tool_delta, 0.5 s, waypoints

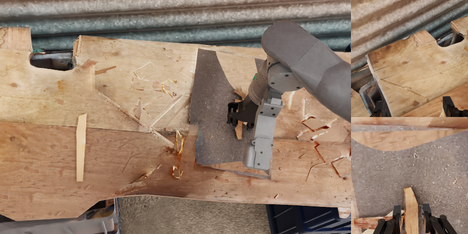R 217 813 332, -4 100 -2, -99 -4 10, 26. L -424 648 302, 33 57 76, 92 -1 -39, 72. Camera 845, 9 92 39, 100 -10 0

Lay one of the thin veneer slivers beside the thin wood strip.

R500502508508499501501
